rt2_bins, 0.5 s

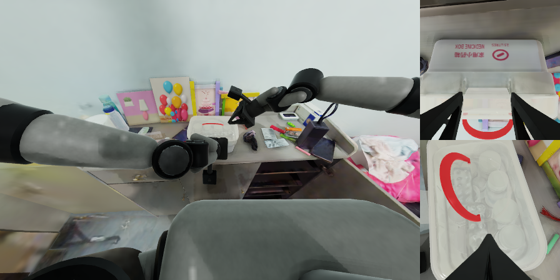R 456 -18 139, 22 67 -71, 96 -26 4, 0. L 357 62 106, 72 -4 -69, 6 100 1, 52. Base. Camera 67 61 439, 69 2 -72, 0 -100 -2

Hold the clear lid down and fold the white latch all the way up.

0 128 128 128 128 128 128 255 128 128 128 128 129 128 119 128 128 128
